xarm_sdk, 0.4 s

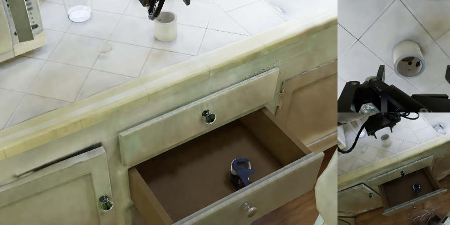R 557 -326 89, 16 -8 -98, 45 89 0, 88. Camera 40 468 757, 37 -57 -73, -84 -55 0
arm.set_servo_cartesian([557.3, -325.9, 88.6, 179.9, 10.1, 153.3])
arm.set_gripper_position(849)

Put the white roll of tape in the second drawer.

arm.set_servo_cartesian([569.0, -334.8, 50.1, 180.0, 10.0, 153.6])
arm.set_gripper_position(848)
